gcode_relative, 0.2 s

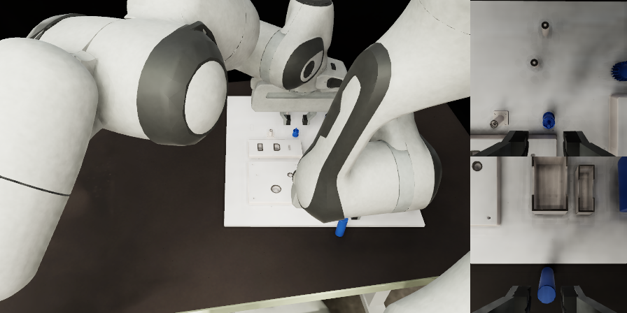R 335 -238 63, 0 0 -100, -11 -99 0, 24. L 595 -203 57, 0 0 -100, -11 -99 0, 28. Camera -107 5 716, 68 -7 -73, -10 -99 0

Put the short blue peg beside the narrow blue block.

T1 G91 G1 X17.0 Y-22.0 Z21.9 A0.0 B0.2 C0.4 S24.1
T2 G91 G1 X0.9 Y-0.9 Z-18.6 A0.1 B0.1 C0.4 S28.5
